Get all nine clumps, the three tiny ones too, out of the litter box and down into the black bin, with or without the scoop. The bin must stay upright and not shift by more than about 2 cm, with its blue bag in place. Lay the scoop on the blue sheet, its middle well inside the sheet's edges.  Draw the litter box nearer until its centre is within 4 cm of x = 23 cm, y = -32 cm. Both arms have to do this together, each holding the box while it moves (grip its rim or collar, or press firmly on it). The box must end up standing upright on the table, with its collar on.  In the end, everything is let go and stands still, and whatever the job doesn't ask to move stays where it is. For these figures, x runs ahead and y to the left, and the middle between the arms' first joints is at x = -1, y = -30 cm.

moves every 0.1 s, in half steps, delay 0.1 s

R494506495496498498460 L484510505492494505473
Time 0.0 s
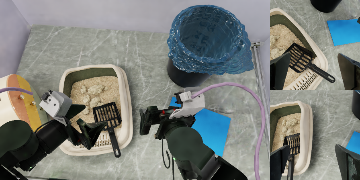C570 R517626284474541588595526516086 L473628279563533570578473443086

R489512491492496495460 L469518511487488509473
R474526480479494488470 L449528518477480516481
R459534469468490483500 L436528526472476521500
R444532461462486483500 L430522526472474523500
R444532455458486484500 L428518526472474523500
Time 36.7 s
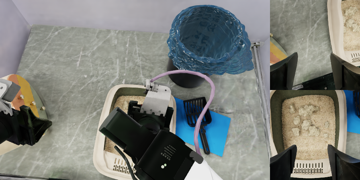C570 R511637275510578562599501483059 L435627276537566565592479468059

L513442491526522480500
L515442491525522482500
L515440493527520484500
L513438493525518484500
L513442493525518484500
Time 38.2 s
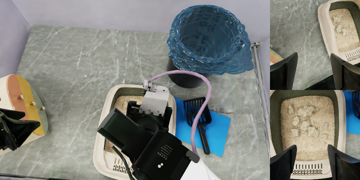C570 R511637275511577563599499483059 L434618275551551569586473456059

L502498502
hold
L498502504
L498502504
L498502502
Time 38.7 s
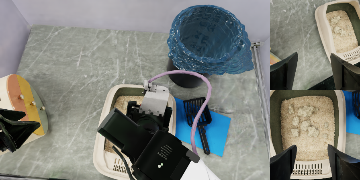C570 R511637275511577563599499483059 L434617274553549569585473454059

L498504502
L498504502
L498504502
L498504500
L498504500
R498508504500504500524 L498504500
R497516508500506500524 L498504500
R496536522502514502518 L498504500
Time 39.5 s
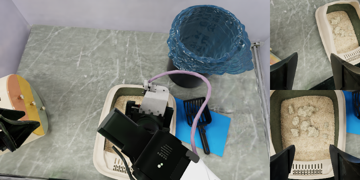C570 R511637275512577563599499483073 L434617275553549569585473454059

R495552535506522503500 L498504500
R496564545508530505500
R500576548510532503500
R505580554510536503500
R507578556512538505500
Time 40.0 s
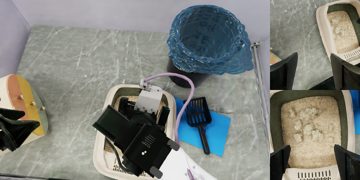C570 R508646280516577562597500474083 L434617275552549569585474454059

R507574556512538505500
R509574553512538505500
R511574553512538505500
R513574553512538503500
R512574551512538503500
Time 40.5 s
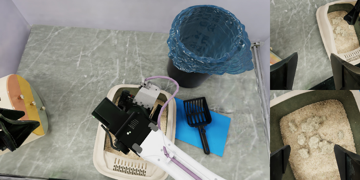C570 R506659288526575561590504457083 L434617275552550569585474455059

R512572551514538503500
R510568549514536505500
R508560547517534507500
R508554541517526507500
R509548533514518505500
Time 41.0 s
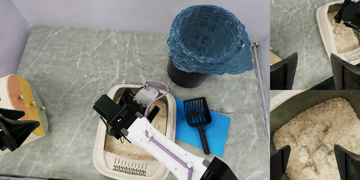C570 R506675294536573558582505442083 L434617275552550569585474455059

R510540525510512503500
R516532517508510499500
R523536508504508496500
R526538504504508496500
R528540502501508494500
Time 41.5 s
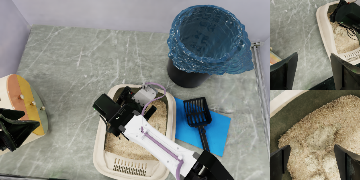C570 R504680298535572560579511440083 L434617275552550569585474455059

R528538502501508494500
R526534504501508494500
R528534502501506494500
R530534501501506494500
R530530501501506494500
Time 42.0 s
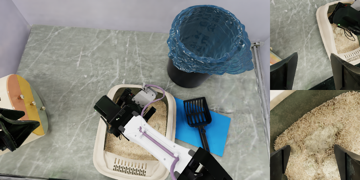C570 R504685298535572560579512440083 L434617275552550569585474455059

R528524502501506494500
R528518502501506494500
R530516499501506492500
R530516499499506492500
R530516499499506492500
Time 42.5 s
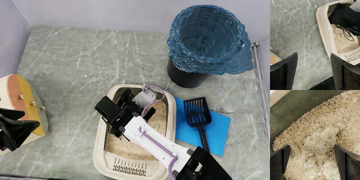C570 R504686298535572560579512440083 L434617275552550569585474455059

R528514500499506494500
R520510500500504496500
R510504499
hold
R496498500
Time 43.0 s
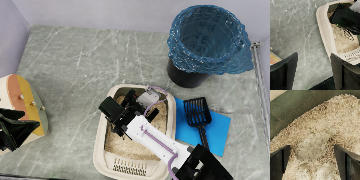C570 R508688298539571559578509438083 L434618275552550569585474455059

R496498500
R496498498
R496498498
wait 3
R498500500500500500460
R498500500500500500460
R498500500500500500460
R500500500500500500460
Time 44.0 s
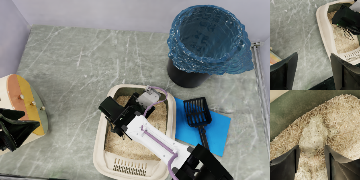C570 R508688298539571559577510437043 L434618275552550569585474455059

R500502500500500500460
R500500500500500500475
R498468500
R498434500
R498386502
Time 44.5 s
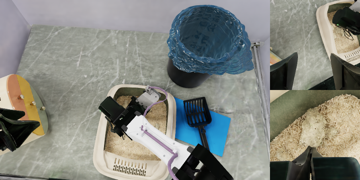C570 R508688298539571559577509437000 L434618275552550569585474455059

R498344504
R506316503
R514350495
R523348490
R533348489507496485500
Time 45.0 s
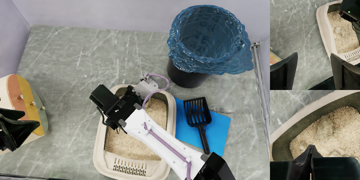C570 R505667301538570560577513437000 L434618275552550569585474455059

R536330499516492477500
R543318506527488466500
R553324507530486455500
R555326509534484449500
R553324509535482447500
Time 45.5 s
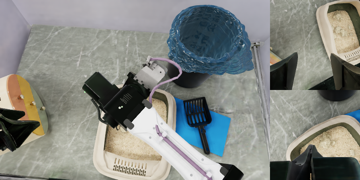C570 R509640305543557570579513441000 L434618275552550569585474455059

R560330517538480449500
R549362510529486463500
R554356519535486469500
R557368533528486479500
R568386546521484482500
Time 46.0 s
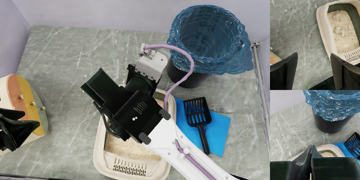C570 R516619307546533582587500451000 L434618275552550569585474455059

R573394554511486493500
R569406554506486501500
R558430547498482504500
R548446542495476506500
R548446542497476510500
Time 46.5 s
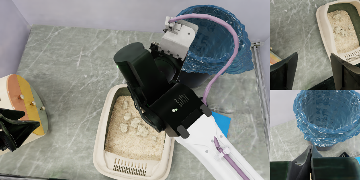C570 R531609317547528584588494453000 L434618275552550569585474455059

R550442542499476512500
R552436540501476514500
R550434540503474516500
R546442540503474516500
R544452542501472514500
